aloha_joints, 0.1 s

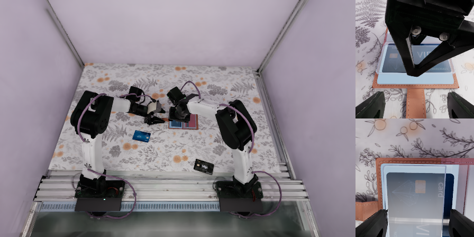R joints 39 120 82 -35 1 40, 359 -25 23, 24 16 -96, -1 -99 -17, 55. L joints -16 123 66 -7 60 60, 360 49 37, -3 -90 -44, -100 2 2, 58. Camera -110 4 850, 49 -4 -87, 0 -100 4
[-0.286, 2.145, 1.151, -0.125, 1.049, 1.043, 0.62, 0.683, 2.100, 1.439, -0.610, 0.020, 0.694, 0.59]

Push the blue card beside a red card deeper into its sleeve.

[-0.286, 2.145, 1.151, -0.125, 1.049, 1.043, 0.62, 0.610, 2.006, 1.271, -0.401, -0.180, 0.685, 0.55]
